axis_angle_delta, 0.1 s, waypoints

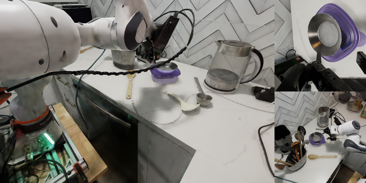R 549 -188 173, 64 12 -76, -75 -14 -65, 60. Camera 48 -600 413, 55 61 -58, 74 -67 0

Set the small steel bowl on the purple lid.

done
